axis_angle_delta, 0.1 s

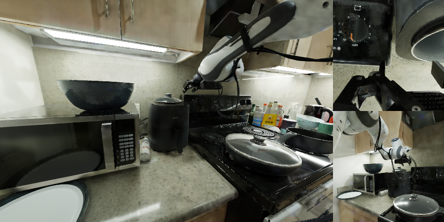R 841 -5 316, 78 0 -62, -2 100 -4, 70. Camera 262 427 331, 88 -42 -21, -42 -91 3

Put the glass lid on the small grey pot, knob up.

position: 0.9 9.6 1.5; rotation: 0.33 -0.63 0.71 6.9; gripper: 7.0
